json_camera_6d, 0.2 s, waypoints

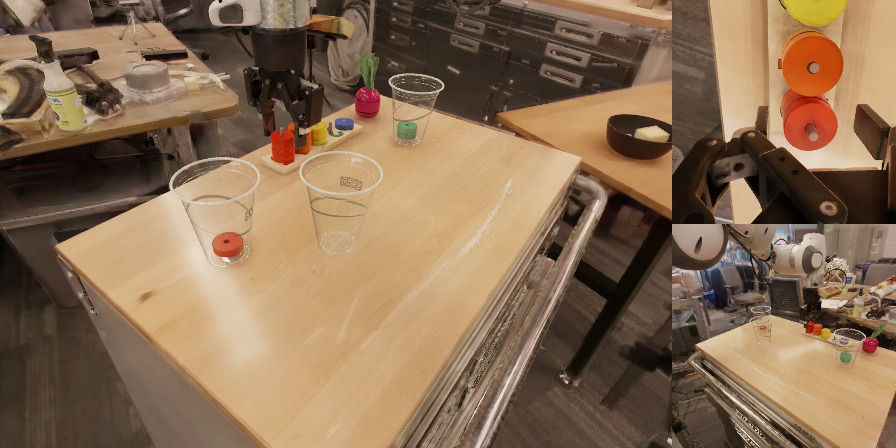R -82 -138 660, -3 79 62, 79 40 -46, 64. Camera 348, 4 -79 -62
{"arm": {"position": [-0.082, -0.138, 0.660], "rotation": [0.611, -0.475, 0.634, 0.791, 0.398, -0.464], "gripper": 0.064}}

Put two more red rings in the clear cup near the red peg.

{"arm": {"position": [-0.083, -0.137, 0.658], "rotation": [0.612, -0.471, 0.635, 0.791, 0.396, -0.467], "gripper": 0.064}}
